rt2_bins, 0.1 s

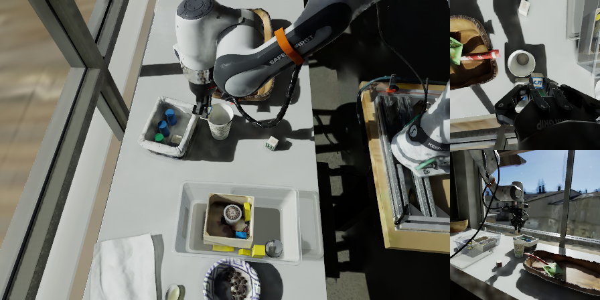R 652 -7 183, 0 -2 -100, 17 99 -2, 30. Camera 560 485 904, 3 -46 -89, -100 -7 0

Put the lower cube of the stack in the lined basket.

0 136 125 125 128 128 126 254
